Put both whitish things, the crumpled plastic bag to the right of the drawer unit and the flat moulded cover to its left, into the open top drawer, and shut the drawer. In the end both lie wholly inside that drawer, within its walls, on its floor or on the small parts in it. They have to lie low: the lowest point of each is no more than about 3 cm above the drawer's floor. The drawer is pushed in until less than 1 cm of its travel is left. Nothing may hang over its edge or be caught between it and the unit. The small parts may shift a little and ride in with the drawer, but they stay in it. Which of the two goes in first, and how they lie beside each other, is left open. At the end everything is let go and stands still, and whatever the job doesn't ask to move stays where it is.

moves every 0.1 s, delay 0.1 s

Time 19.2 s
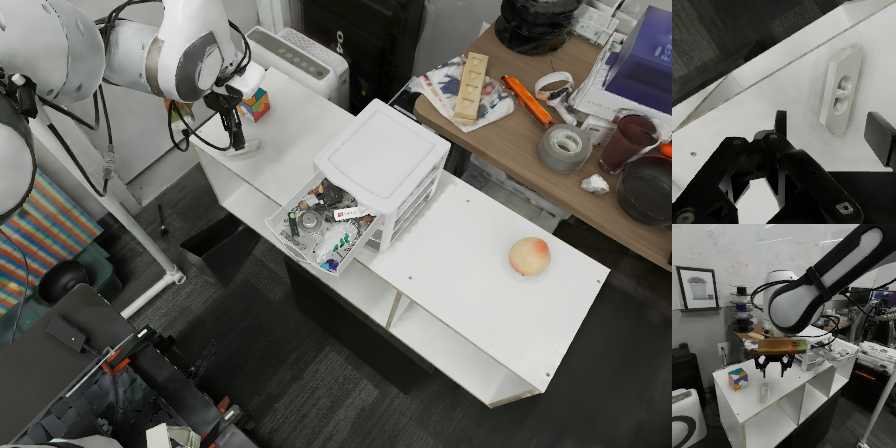C563 R444691402498600500466499594062e413567303

R495511512499505498500
R495510511499504498500
R494510510499504498500
R494510509499504499500
R495509509499504499500
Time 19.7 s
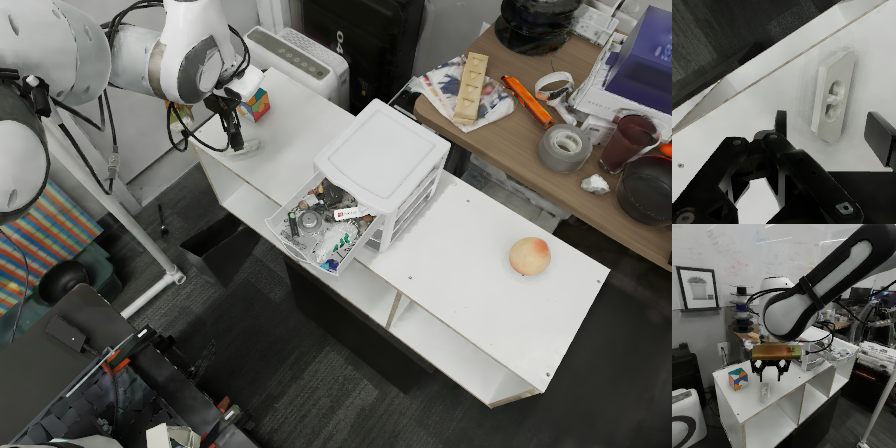C563 R443695404498600500468499595062e413570305

R495509509499504499500
R496506508499503498500
R497504506499503498500
R497502505499503498500
R498501504499503498500
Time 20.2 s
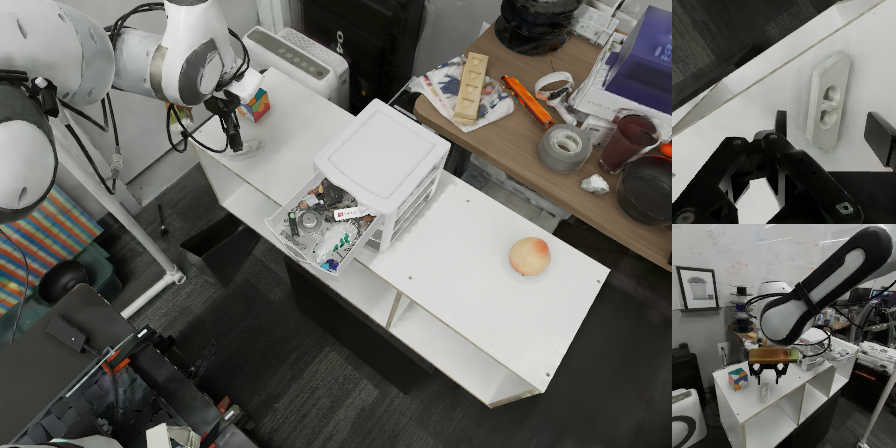C563 R442698406498600500469499595062e413572307

R498500504499503498500
R499500504499502498500
R499500503
hold
R502501499
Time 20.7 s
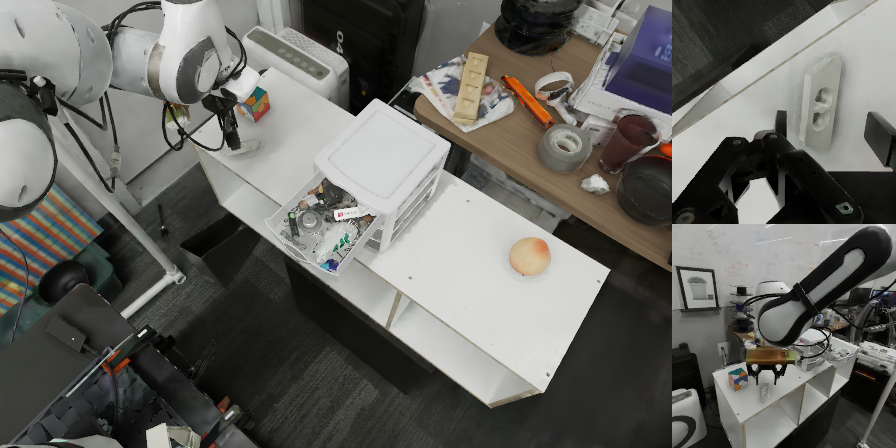C563 R441698407498600501471499596062e413572308

R503500497
R503500497
R502499497
R501499498
hold
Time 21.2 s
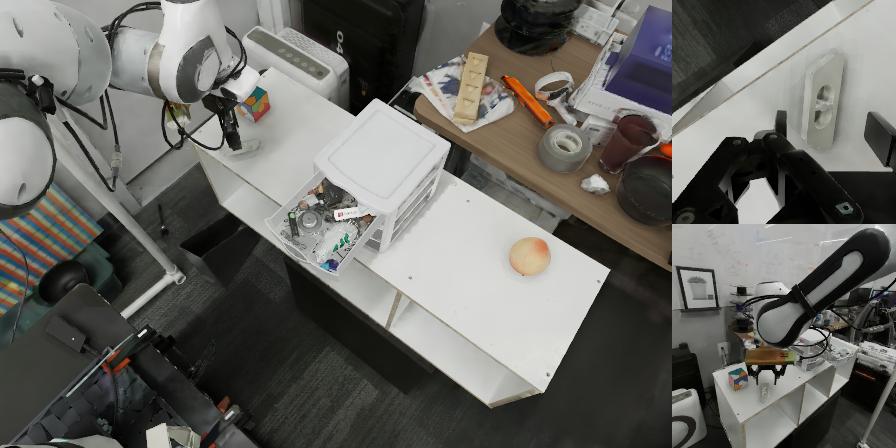C563 R441698407500600500471500596062e412573308

hold
hold
R493504500501501497500
R487509500502502494500
R486515500504502491500
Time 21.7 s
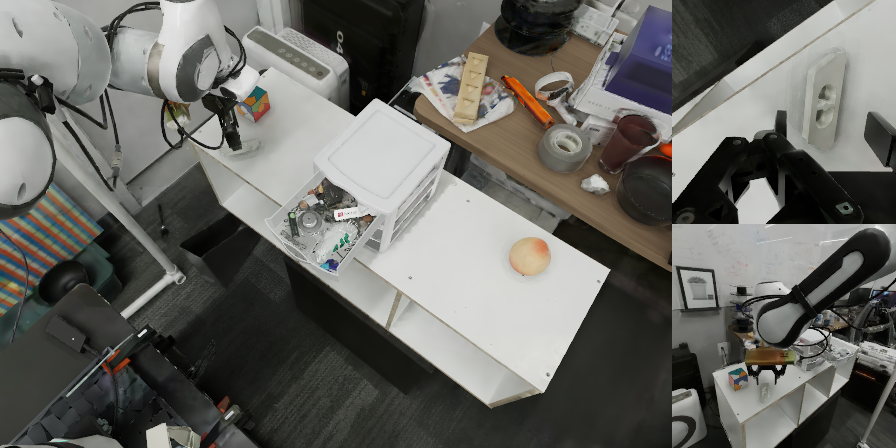C563 R441698407500600499471501596062e412573308

R486521500505502489500
R491526498505502491500
R496528498504501493500
R501525498503501496500
R504522499503500498500
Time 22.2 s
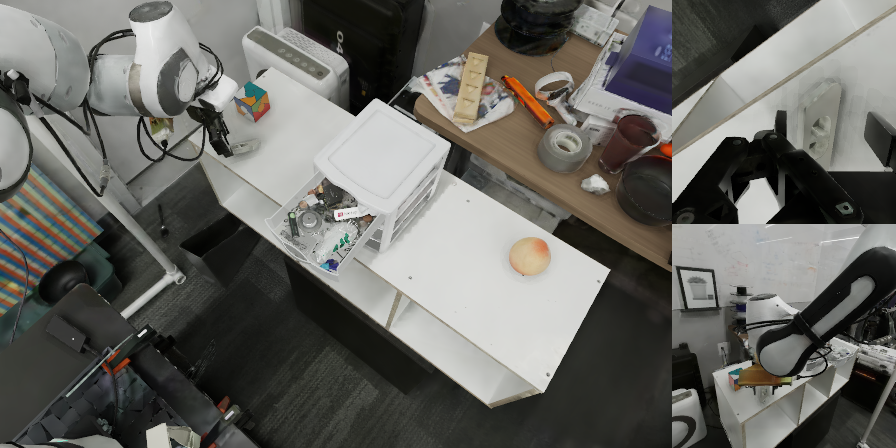C563 R436705407511599501474502596062e405575310

R504516500
R503511501
R502506501
R501503501
R501501502
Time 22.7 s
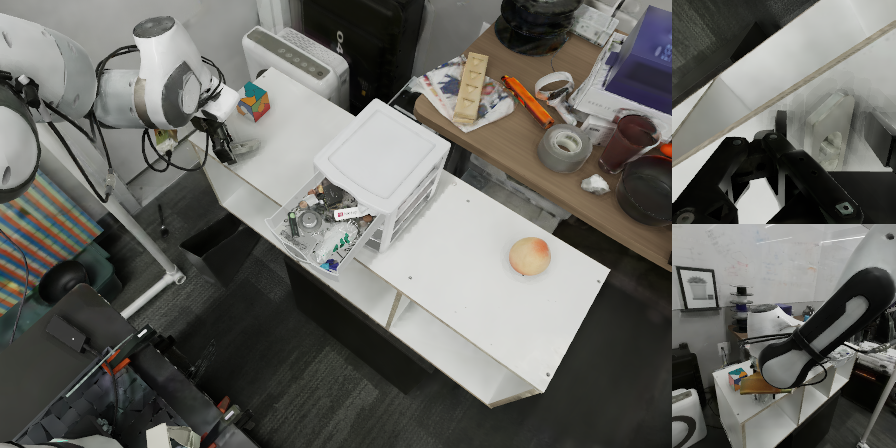C563 R437711407513599501474502597062e404578312

R501501502
hold
hold
hold
R501501498
R500501498
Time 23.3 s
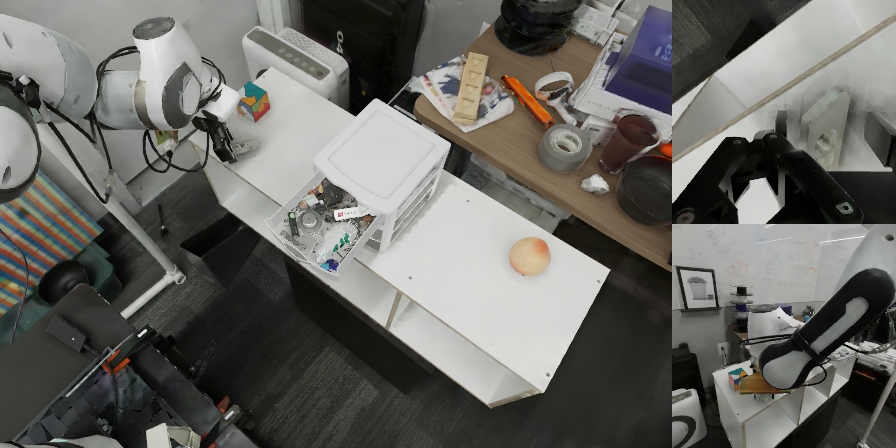C563 R437711408513599503474500596062e404578312

R500500498500500500460
R500499499500500500460
R499499499500500500460
R499498499500500500460
R499499499499500500463
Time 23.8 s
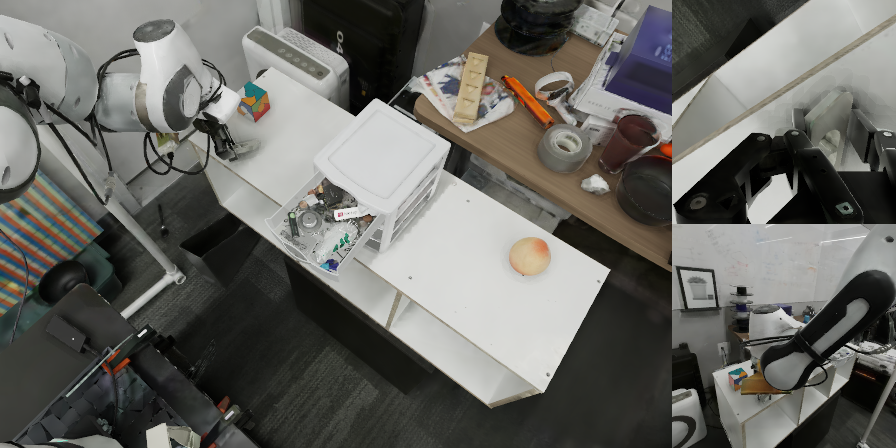C563 R437711408513599504474500596036e404578312

R499500499499500500467
R499500499499500500467
R499500499499500500467
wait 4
R503487494
R507474490
R518456480500497500490
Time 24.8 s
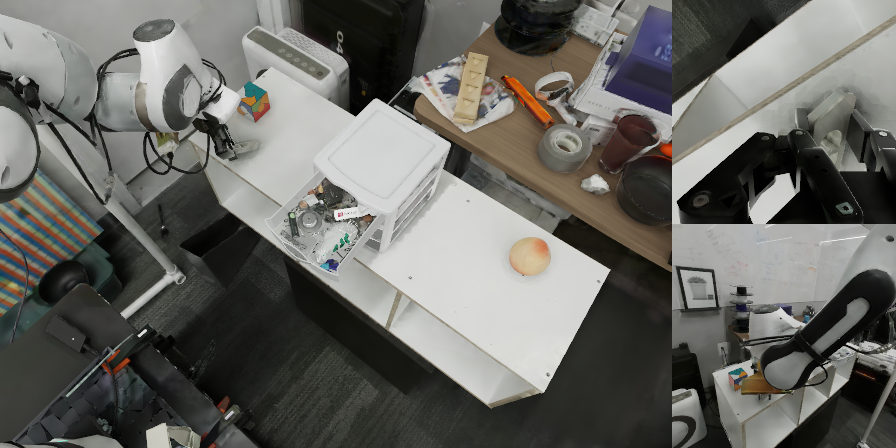C563 R437710407513599503474500597034e405577311

R527441470500493500490
R534433459500489501490
R537430452500487501490
R526448460500489501490
R525451458500488501490
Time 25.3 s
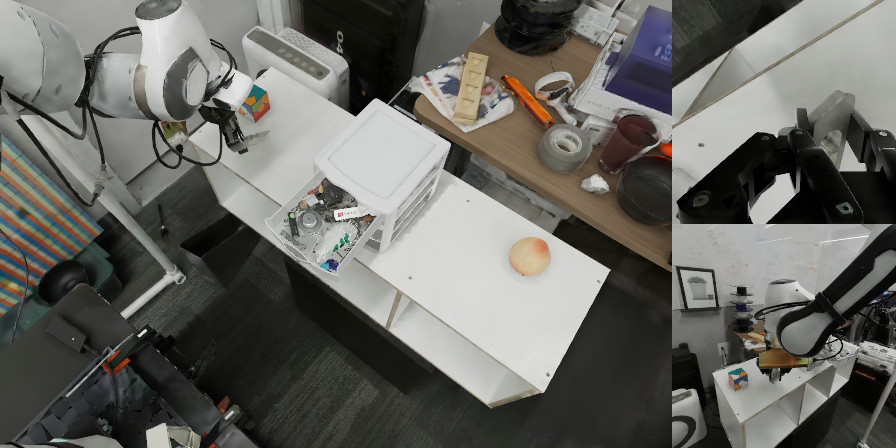C563 R448693399514599504467500595034e407565302

R526453456500486501490
R532451452500483501490
R538446447500482501490
R541445443501481500490
R541445441501481500490
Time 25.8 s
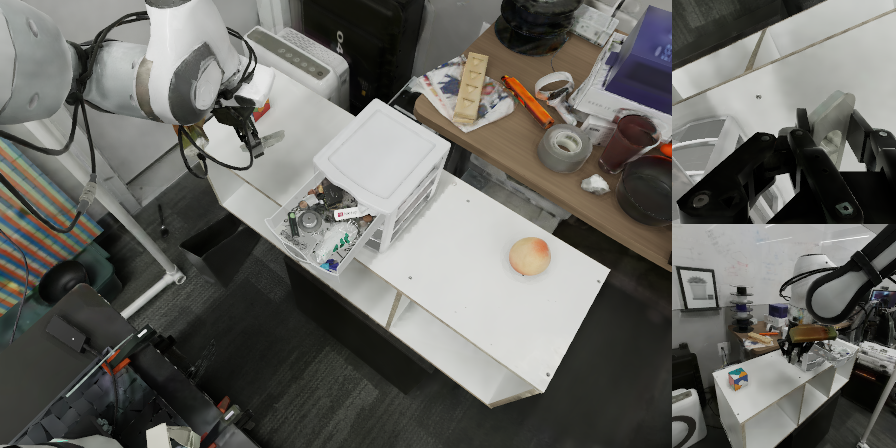C563 R460677384512599505453501588034e412552287

R535454445501482500490
R529462450501484500490
R526469456501485500490
R518478468501489499490
R519482468502489499490
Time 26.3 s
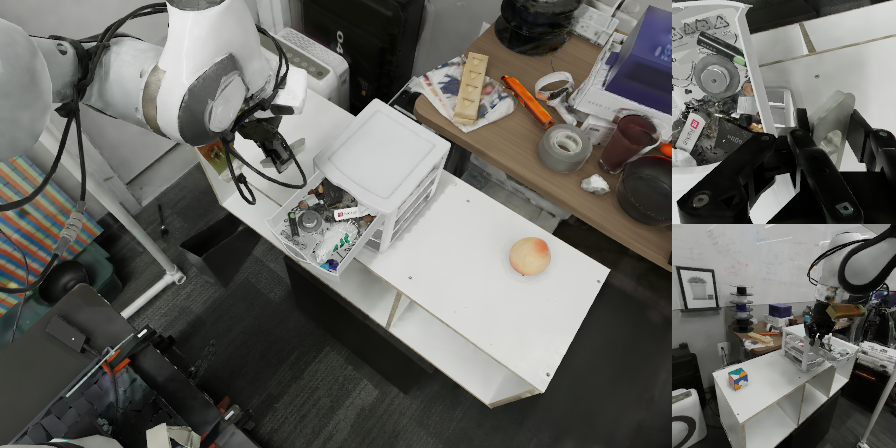C563 R472664366510599507438500579034e414543270

R521485466502489499490
R525485461502489499490
R522486469502491499490
R521492468502492499490
R517498470503492499490
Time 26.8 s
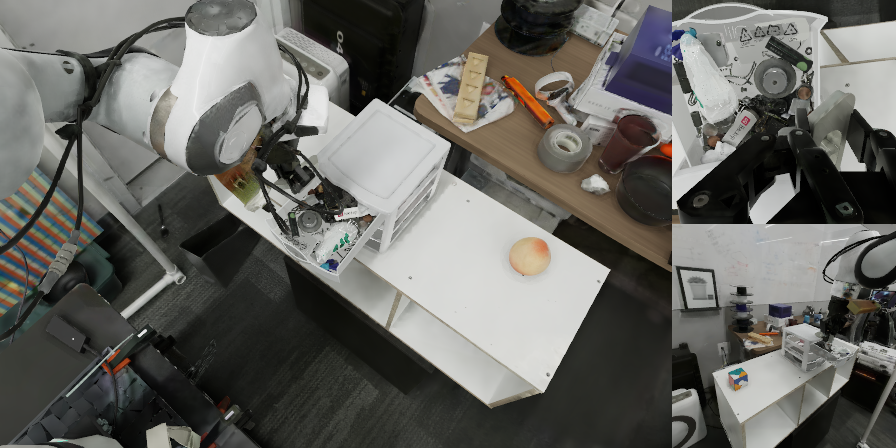C563 R478661354508599507431501573034e414540262

R516503470503492499490
R516504474503493498490
R513501483504494498490
R510501490504495498490
R508501494504496498490
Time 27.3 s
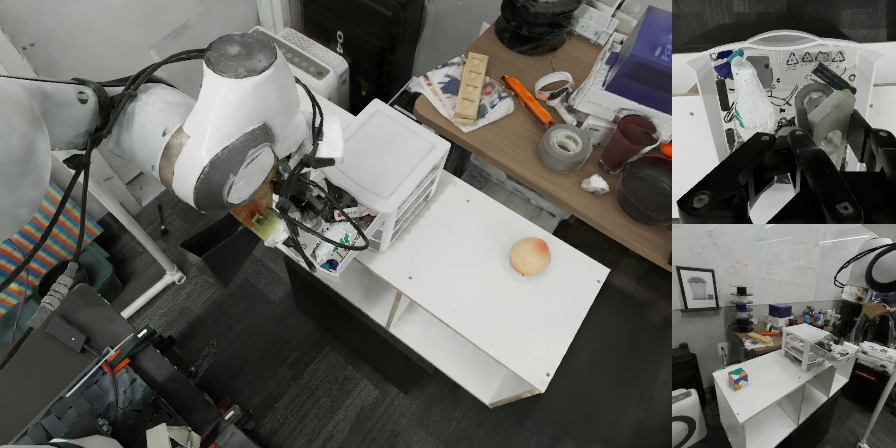C563 R483664342507600506426501568034e414539258

R507502495504496498490
R508502496505497498490
R508501497505497498490
R509501497505497498490
R509500498504497498490
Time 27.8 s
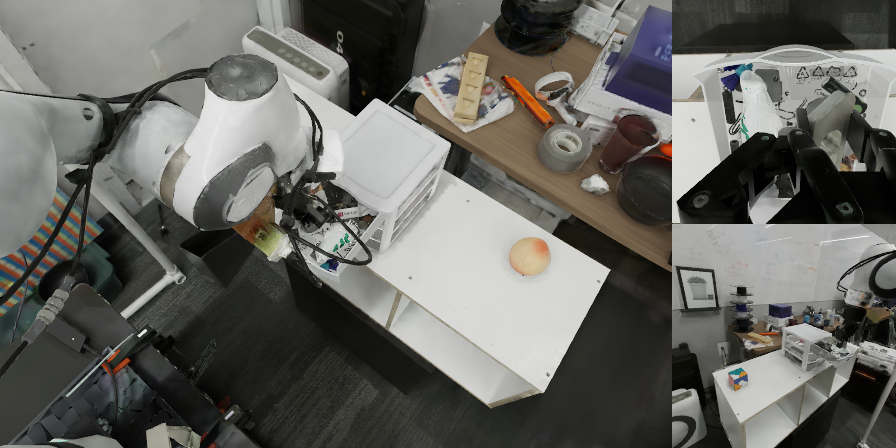C563 R482668339507600507425501566034e415539257

R509500498504498498490
R509498500504498498490
R509496502504498498490
R509495504504498498490
R509494505504499498490
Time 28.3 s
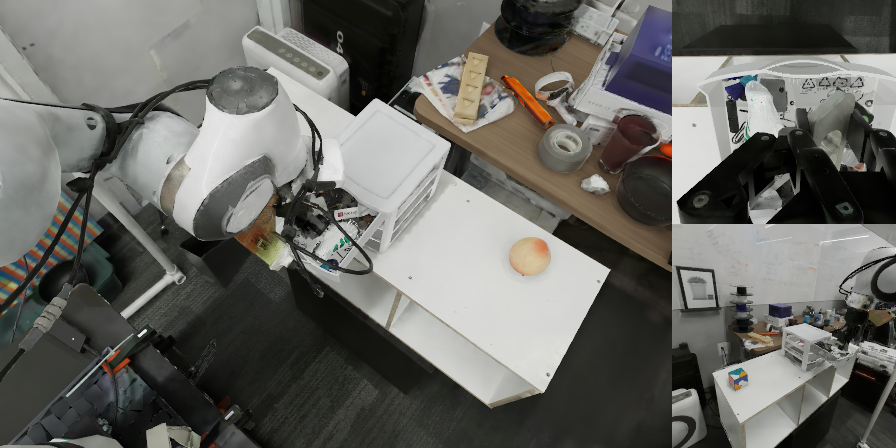C563 R482669337507600507424501565034e415539257

R509494505504499498490
R509494505504499498490
R508495503504499499490
R505496502
R502497501
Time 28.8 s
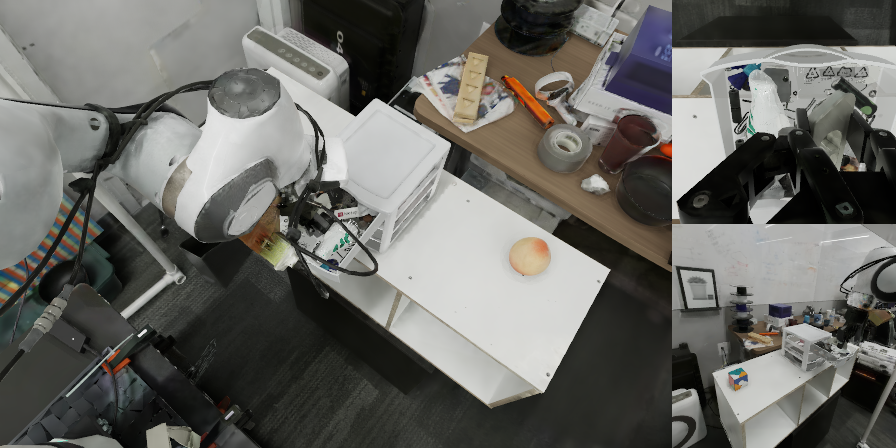C563 R485669338508599510424500564034e415539257

R499498501
R498499501
R498499501
R498500500
R498500500
hold
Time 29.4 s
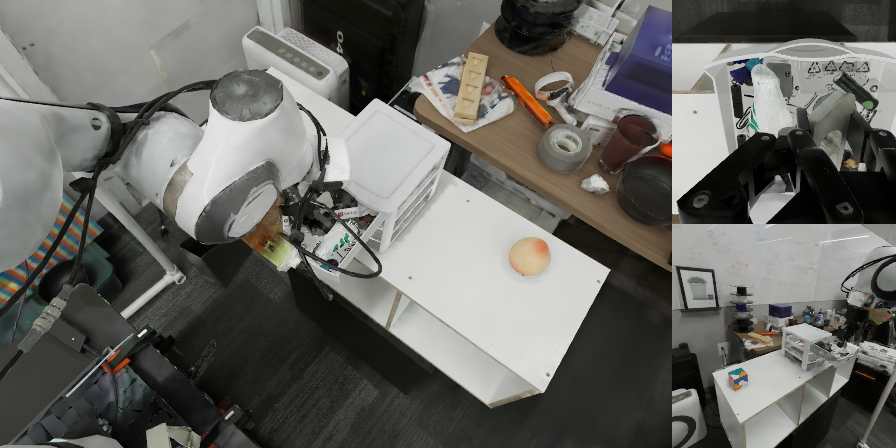C563 R485668338509599511423500564034e415539257

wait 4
R500509500
R501518500499501500490
R501524501
R503528502
R504527503
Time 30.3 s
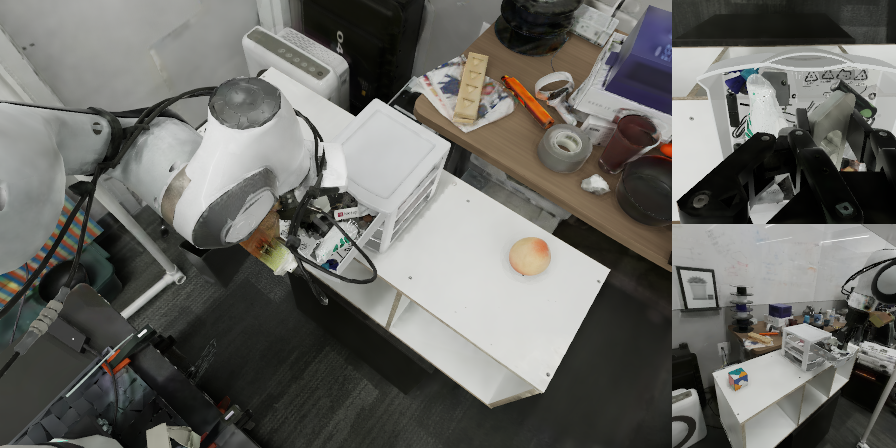C563 R484671338508599511424499565034e415540258

R505525503
R506520503
R506516502
R505511502500500499514
R505508502500500499513
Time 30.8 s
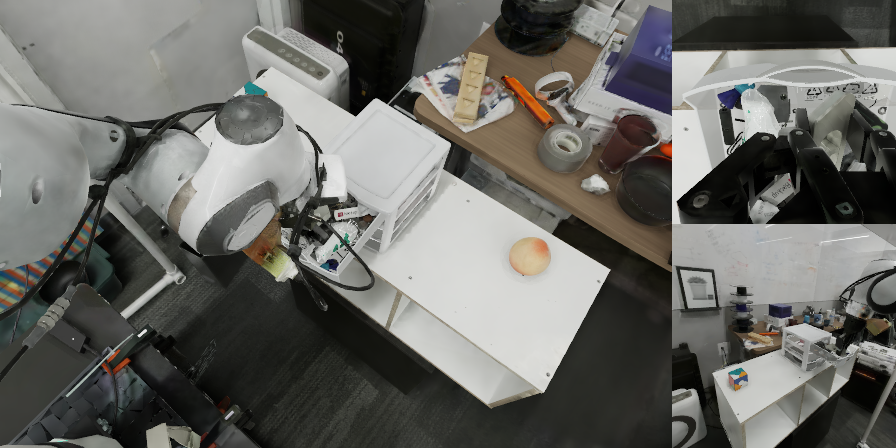C563 R484677338508599511424499565034e417541262

R504506502500500499513
R504506502499500499507
R504506502
R504505502
R504504502
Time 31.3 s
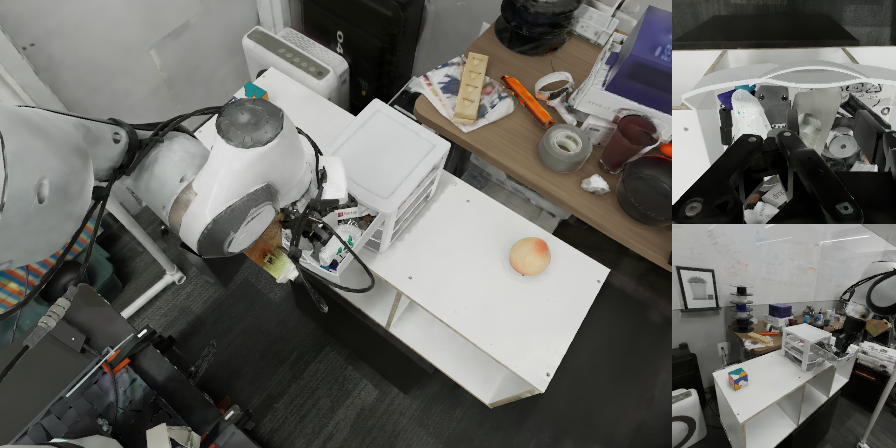C563 R484678338508599511424499565047e417541263

R503502502
R503500503
R502499502
R502499501
R500487499
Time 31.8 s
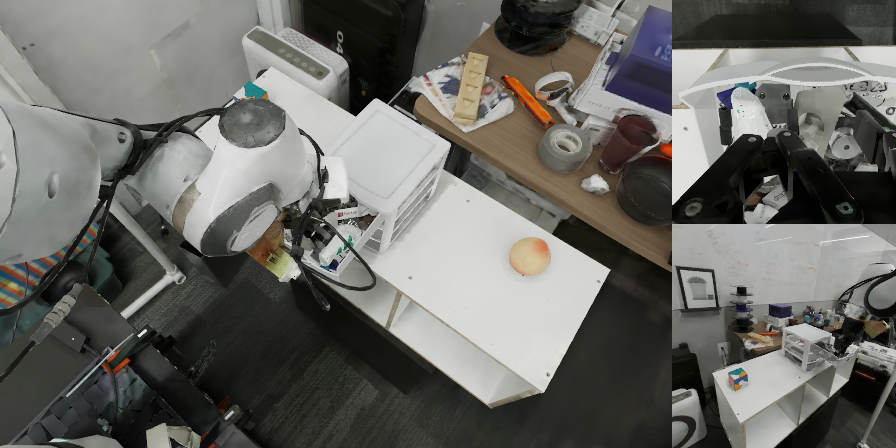C563 R485679338509599510424500565047e418542264

R499476498
R492463488499500501495
R485453476499501502495
R476458463498501503464
R470466453498502503467
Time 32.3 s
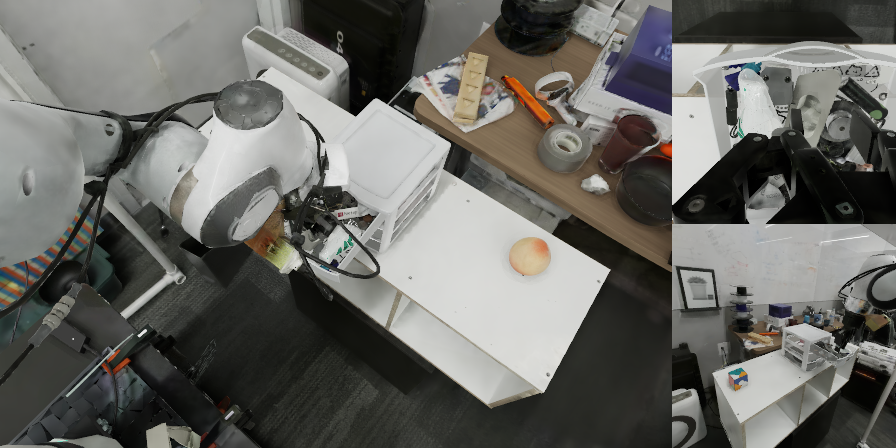C563 R485671338510599509423501564041e416540259

R470479455499502503470
R471497459499502503472
R474510465499501503482
R477517470498501503492
R482517476
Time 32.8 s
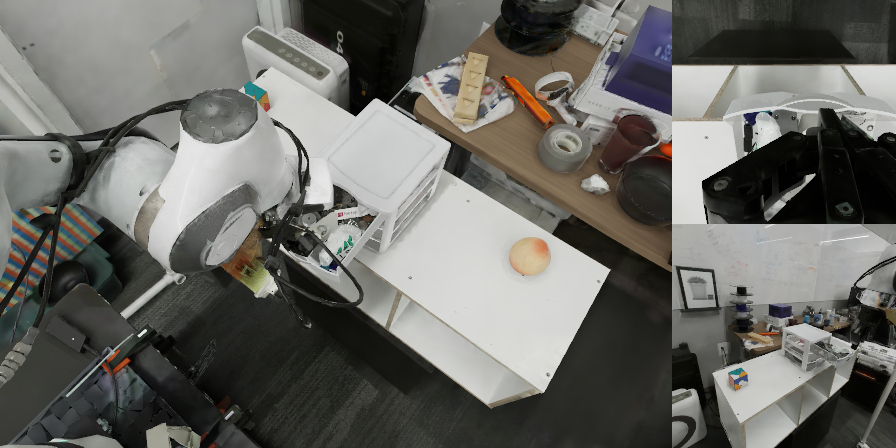C563 R478667327507600507423501564000e411537246

R488515484
R493513489
R495512492
R497512494
R498513495
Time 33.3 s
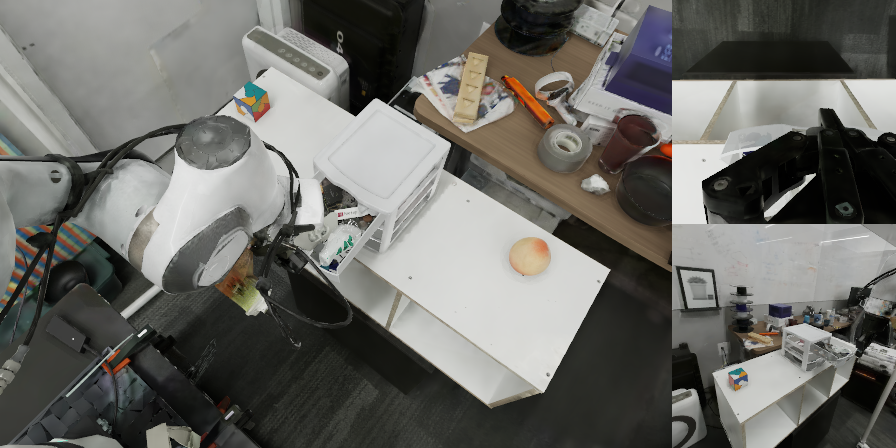C563 R475672323506600506423500564001e411537246

R498513496
R498513496
R497510496
R497507496
R497504497
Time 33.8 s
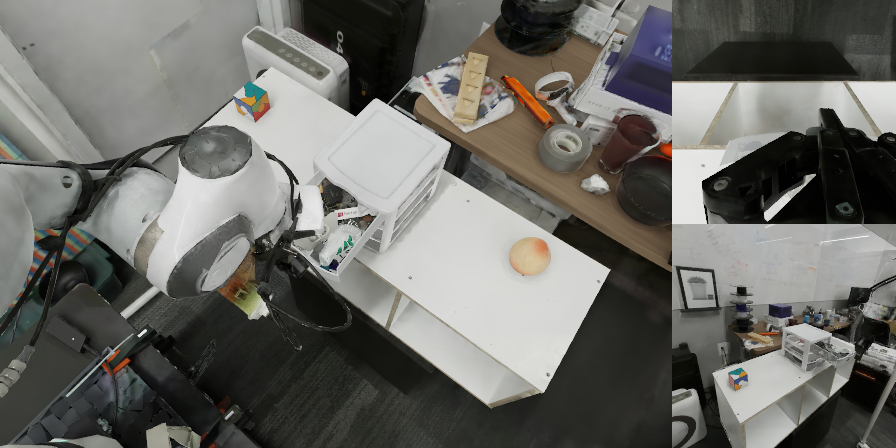C563 R475676323506600506423501564001e412538249

R496502497
R496502497
R496502497
R496501497
R496500498
R496499500
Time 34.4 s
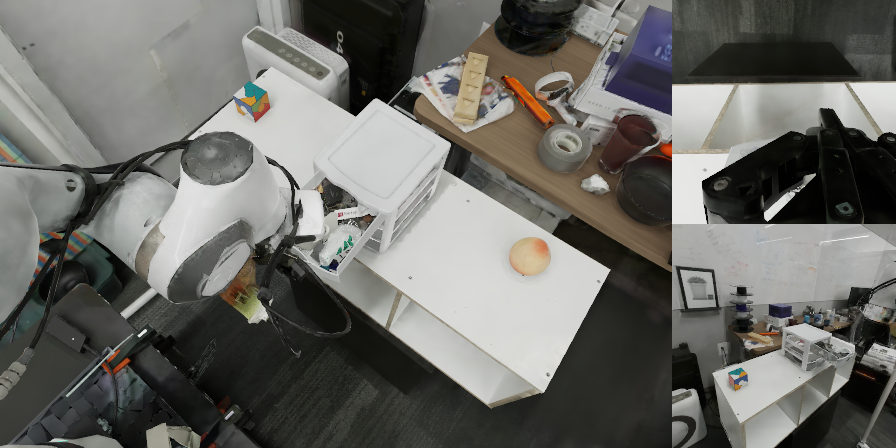C563 R475677322506600506424501565001e413538250

R497498501
R498498501
R499497500
R500498499
R500498499
